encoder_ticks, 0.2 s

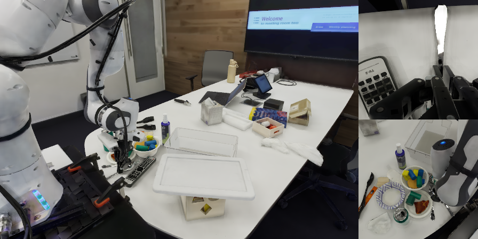R joints 11 46 6 -140 7 169 15, 325 130 18, -29 3 -96, 11 99 0, 10. Camera 0 -570 635, 65 62 -44, 69 -73 -1
2177,2568,2114,461,2122,3971,2216,10

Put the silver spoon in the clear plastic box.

2174,2522,2115,446,2123,3939,2217,0
